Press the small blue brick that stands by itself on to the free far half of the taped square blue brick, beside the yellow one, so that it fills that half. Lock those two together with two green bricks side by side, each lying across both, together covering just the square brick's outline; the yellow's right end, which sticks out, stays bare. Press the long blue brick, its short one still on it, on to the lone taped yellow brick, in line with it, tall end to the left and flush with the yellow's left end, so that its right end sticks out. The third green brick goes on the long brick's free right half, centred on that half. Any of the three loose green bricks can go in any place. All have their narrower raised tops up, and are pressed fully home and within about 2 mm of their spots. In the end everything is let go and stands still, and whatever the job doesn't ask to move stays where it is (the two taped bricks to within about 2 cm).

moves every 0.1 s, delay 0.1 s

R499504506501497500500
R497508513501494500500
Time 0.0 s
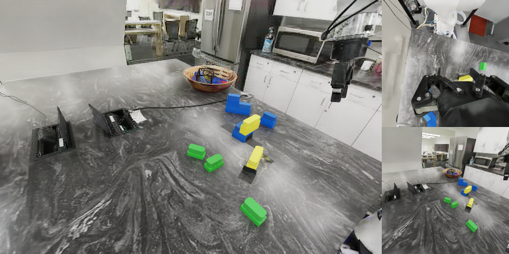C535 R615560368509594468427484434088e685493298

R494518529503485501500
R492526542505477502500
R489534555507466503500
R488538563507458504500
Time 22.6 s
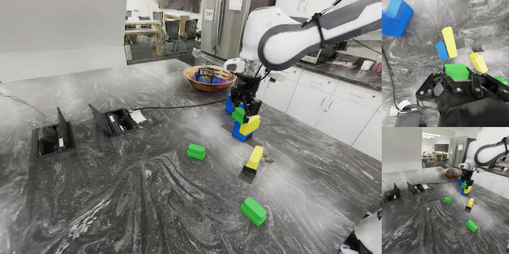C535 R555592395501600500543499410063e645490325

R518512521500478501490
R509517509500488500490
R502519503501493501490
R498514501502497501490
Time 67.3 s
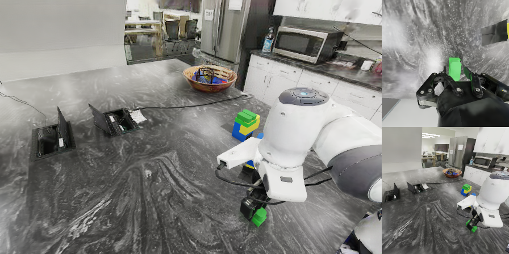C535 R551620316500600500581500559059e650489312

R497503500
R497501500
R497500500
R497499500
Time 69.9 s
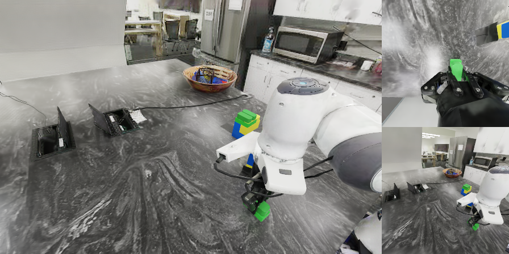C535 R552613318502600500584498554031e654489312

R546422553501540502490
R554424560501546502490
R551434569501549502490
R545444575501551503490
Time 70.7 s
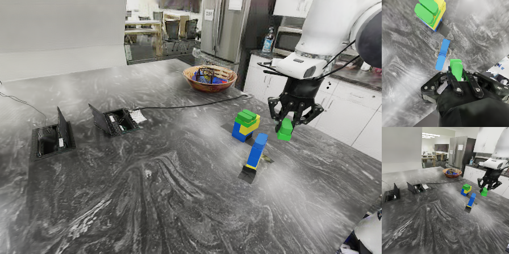C535 R575578359499600501595501468031e681491306

R485511548499520499490
R484519533500513499490
R485528518500507500490
R487534510501503500490
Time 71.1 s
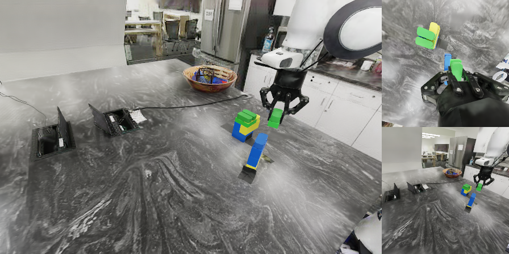C535 R575581373501600499585499448031e673489309

R489530506
R492526504
R493517503
R494509503
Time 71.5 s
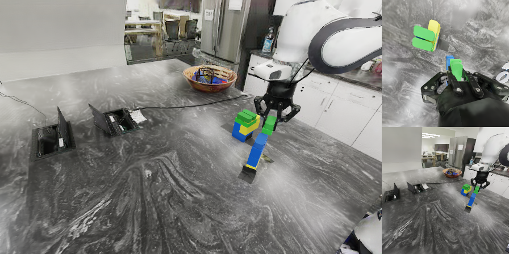C535 R573588374503600499584497446031e668488312

R494505503501500503490
R494503503501500503490
R494503503501500503490
R494503503
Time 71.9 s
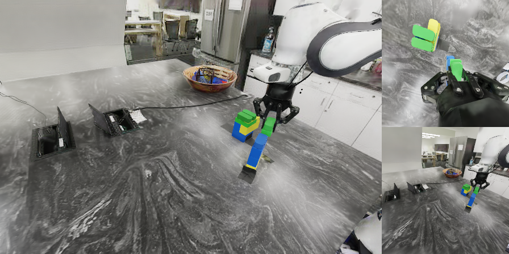C535 R573589374503600499584497446031e667488312

R496503502
R497503501
R498502500
hold
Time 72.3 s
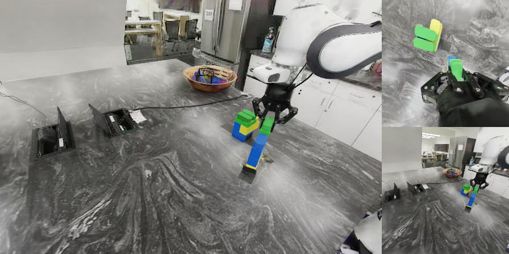C535 R572590375501600500584499446031e667488312

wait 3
R498505498
R497510496
R497513495
R497514494
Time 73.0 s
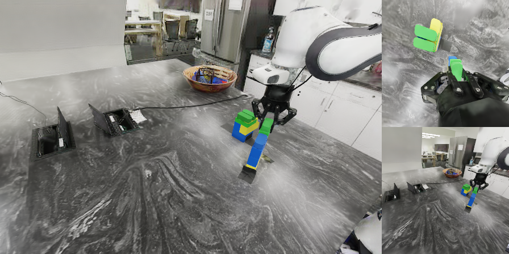C535 R572592375501600500584500446031e667488312

R497513494
R497511495
R497509495
R498508496
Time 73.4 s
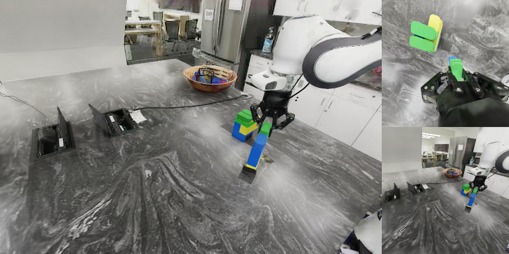C535 R571596374501600500584499447031e665488313

R498508496
R498508496
R498510496
R498512496
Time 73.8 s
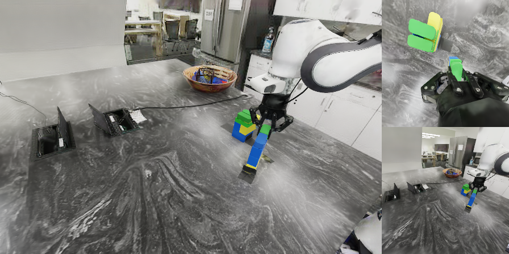C535 R571598374501600501585500447031e664488313

R499514496
R500516496
R501512497
R501509497
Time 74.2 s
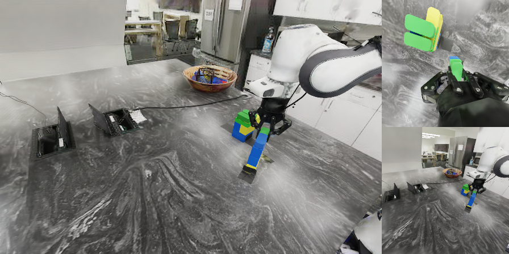C535 R571601374500600500585500447031e663488314

R500504499
R499500499
hold
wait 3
R499500499499500499539
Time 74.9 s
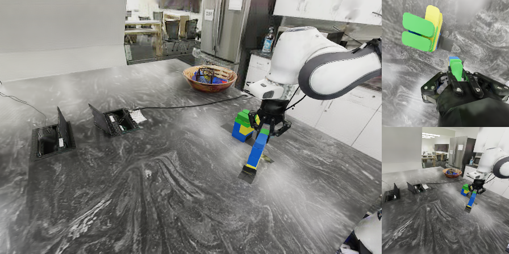C535 R571602374500600500585500447031e663488314

R499500499499500499539
R499493500499500499539
R499485500499500500531
R499468499499500500522
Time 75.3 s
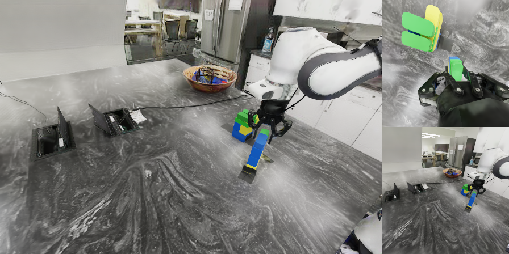C535 R571602374500600500585500447053e663488314

R501454499499500500513
R502443497
R503437496
R504441495
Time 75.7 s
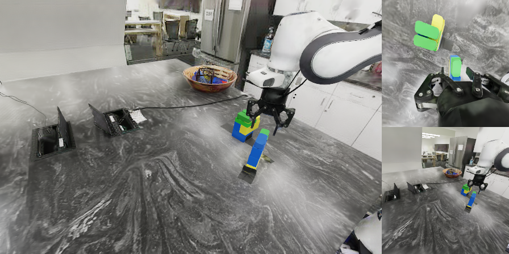C535 R569591375501600500584499446071e665488313

R504449495
R504462495
R504473495
R504484495
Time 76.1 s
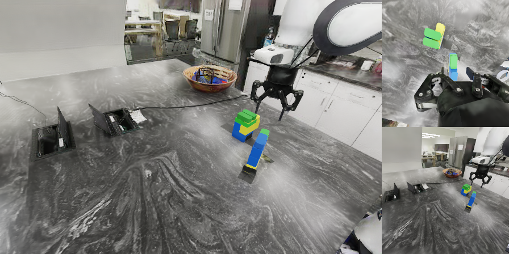C535 R569577375499600500585500447071e669488311

R504490495
R504493495
R504494495
R503495496
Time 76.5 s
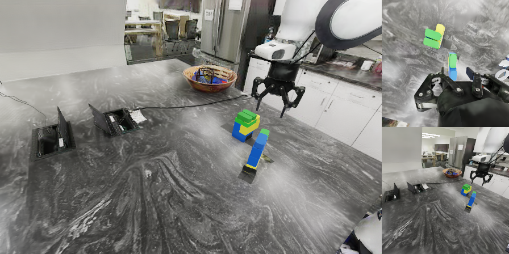C535 R570575375500600500585500447071e669489311

R503496497
R502497498
R501499498
hold
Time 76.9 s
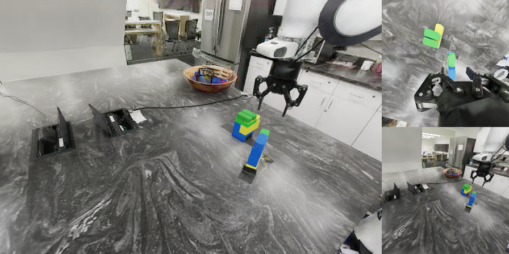C535 R570574374500600499585499447071e670489311

hold
R500502500
R500502500
R500502500
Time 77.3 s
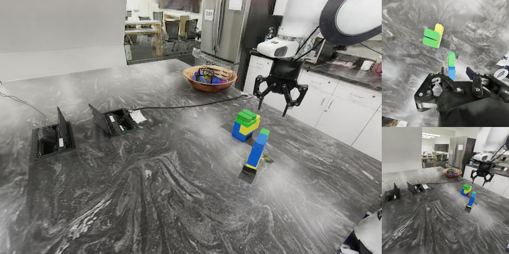C535 R570574374500600499585499447071e671489310

hold
R500502500
hold
hold
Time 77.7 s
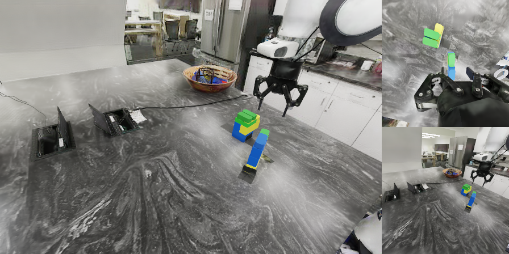C535 R570574373500600499585499447071e671489310

hold
hold
hold
hold
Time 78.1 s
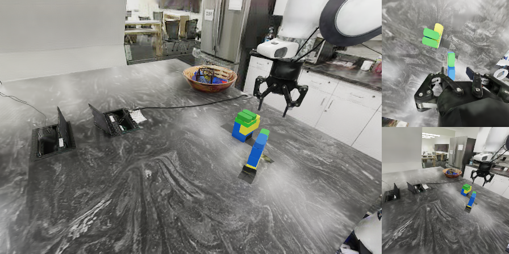C535 R571574373500600499585499447071e671489310

done
